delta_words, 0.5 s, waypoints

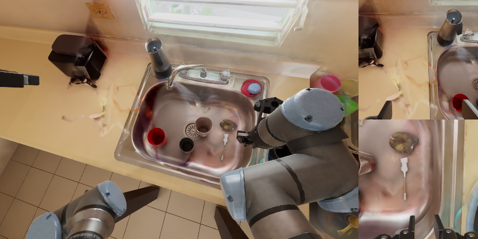R 185 572 100, -3 100 -2, 97 3 -26, 27. L -393 254 209, 11 87 48, 97 1 -25, 88. Camera 823, -12 94 33, 99 12 0

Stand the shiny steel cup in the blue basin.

R left 240 down 83 away 40 tipright 4 open 5
